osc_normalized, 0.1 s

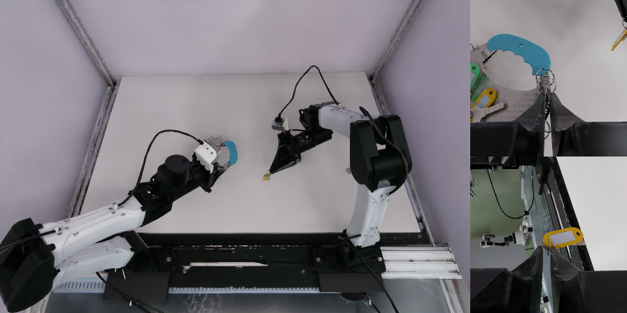R 249 -97 139, -30 91 -29, 24 -23 -94, 3. L 239 65 150, 64 -68 -36, -73 -69 0, 2. Camera -115 -1 853, 49 3 -87, 0 -100 -3

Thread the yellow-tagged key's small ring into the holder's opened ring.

[0.000, 0.000, 0.000, 0.000, 0.000, 0.000, 1.00, 0.000, -0.021, -0.023, 0.010, -0.004, 0.093, 1.00]
